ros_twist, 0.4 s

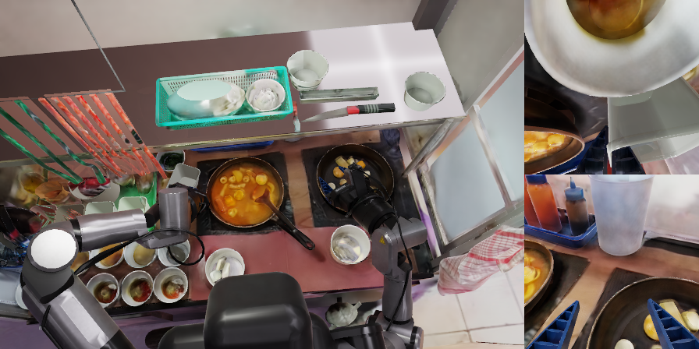R 474 -272 109, 83 38 -42, 41 -91 0, 66. L 490 143 60, 55 -1 -83, 37 90 24, 3. Camera 49 -47 1089, 41 -2 -91, -9 -100 -2

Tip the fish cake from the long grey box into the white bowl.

right_twist: {linear: {x: 0.000, y: -0.001, z: 0.001}, angular: {x: 0.00, y: 0.00, z: 0.00}}
right_gripper: {position: 0.066}
left_twist: {linear: {x: 0.000, y: 0.002, z: 0.000}, angular: {x: 0.00, y: 0.00, z: 0.02}}
left_gripper: {position: 0.021}
